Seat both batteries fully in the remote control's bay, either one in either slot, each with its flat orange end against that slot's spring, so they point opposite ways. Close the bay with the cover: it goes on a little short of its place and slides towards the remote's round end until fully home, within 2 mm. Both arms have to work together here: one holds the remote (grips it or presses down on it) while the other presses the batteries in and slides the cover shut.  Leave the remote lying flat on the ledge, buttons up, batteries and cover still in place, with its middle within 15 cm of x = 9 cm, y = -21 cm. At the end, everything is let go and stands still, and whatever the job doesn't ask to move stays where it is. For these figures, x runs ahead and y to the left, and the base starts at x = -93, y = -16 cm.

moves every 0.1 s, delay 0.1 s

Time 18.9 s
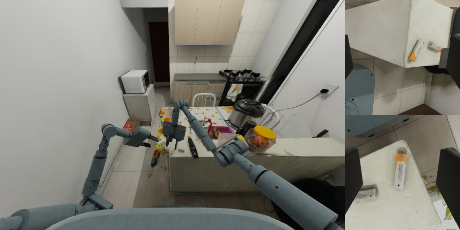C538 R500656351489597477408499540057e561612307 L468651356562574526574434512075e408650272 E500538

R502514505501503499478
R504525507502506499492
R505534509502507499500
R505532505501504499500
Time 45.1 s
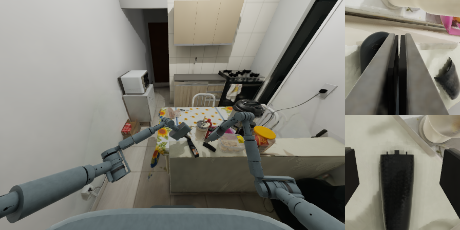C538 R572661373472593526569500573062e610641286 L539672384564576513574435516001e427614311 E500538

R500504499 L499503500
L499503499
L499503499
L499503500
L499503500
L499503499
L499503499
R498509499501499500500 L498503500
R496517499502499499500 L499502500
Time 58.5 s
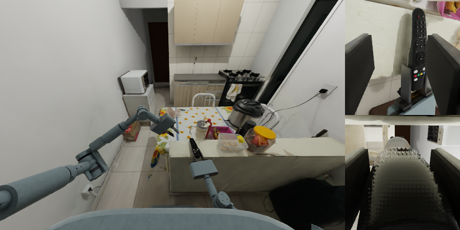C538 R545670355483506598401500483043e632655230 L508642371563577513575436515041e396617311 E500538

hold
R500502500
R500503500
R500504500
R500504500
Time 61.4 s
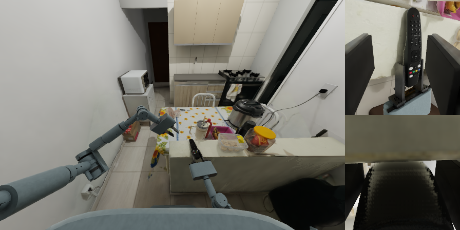C538 R545674355483506598401500483060e630656228 L508642371563577513575436515041e396617311 E500538

hold
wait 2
R500491496
R501481493
R502470489
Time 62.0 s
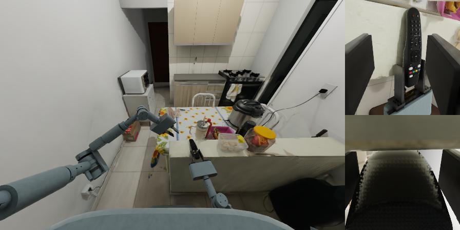C538 R544670353482506598402500482060e631655228 L508642371563577513575436515041e396617311 E500538

R504463486
R503471489
R501483494
R501493498
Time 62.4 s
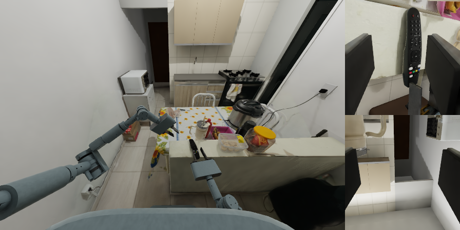C538 R545658349483506598402500483060e633654225 L508642371563577513575436515041e396617311 E500538

R501498500
hold
hold
hold
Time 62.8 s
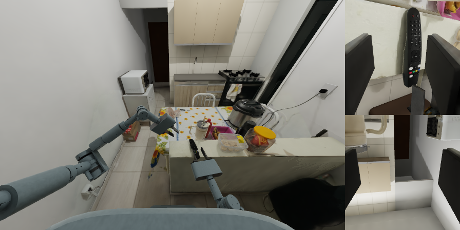C538 R545657349483506598402499483060e633654225 L508642371563577513575436515041e396617311 E500538

hold
hold
hold
hold
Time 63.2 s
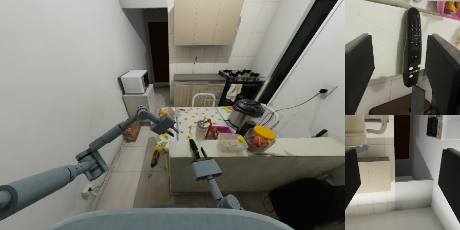C538 R545657349483506598402499483060e633654225 L508642371563577513575436515041e396617311 E500538

hold
hold
hold
hold
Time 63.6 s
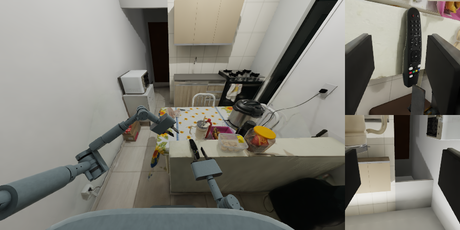C538 R545657349483506598402499483060e633654225 L508642371563577513575436515041e396617311 E500538

hold
hold
hold
hold
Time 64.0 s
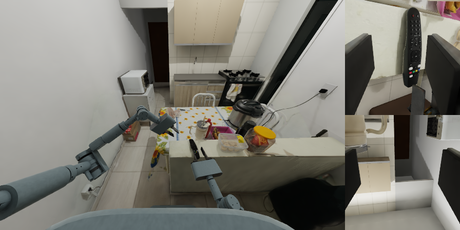C538 R545657349483506598402499483060e633654225 L508642371563577513575436515041e396617311 E500538

done
